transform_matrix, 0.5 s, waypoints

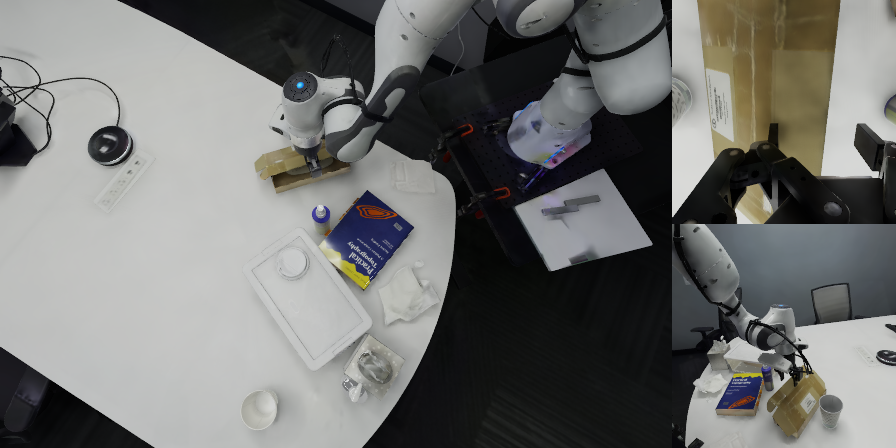R 581 -194 135, 0 0 -100, 6 100 0, 67. Camera 698 256 1096, -11 -26 -96, -92 39 0
matrix: -0.998 0.062 -0.004 0.581 0.062 0.998 0.002 -0.194 0.004 0.002 -1.000 0.135; gripper: 0.067

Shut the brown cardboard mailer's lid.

matrix: -0.995 0.097 -0.003 0.581 0.097 0.995 0.001 -0.165 0.003 0.000 -1.000 0.073; gripper: 0.066
